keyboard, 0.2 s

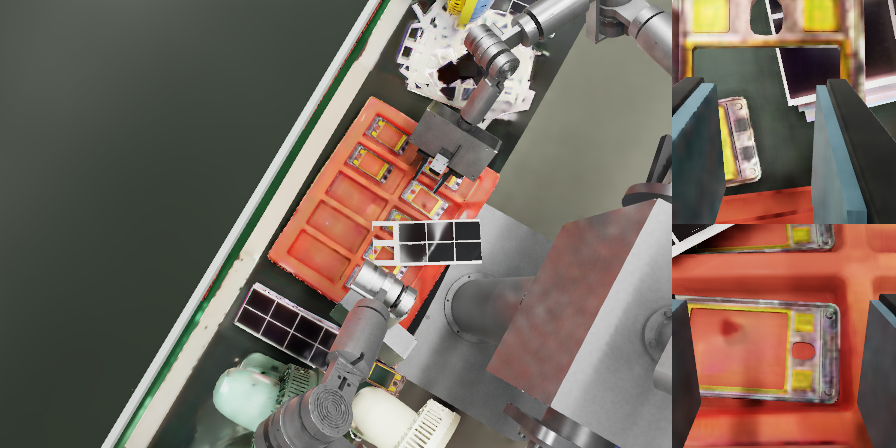R 179 1147 222, -35 77 -53, -84 0 55, 40. L 31 1160 -103, -24 93 -29, -76 1 65, 21. Camera 1268, -1 99 11, 100 1 0

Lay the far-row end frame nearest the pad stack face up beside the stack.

R> x1 L> d8 r3 s15 k1 q8 j1 z11
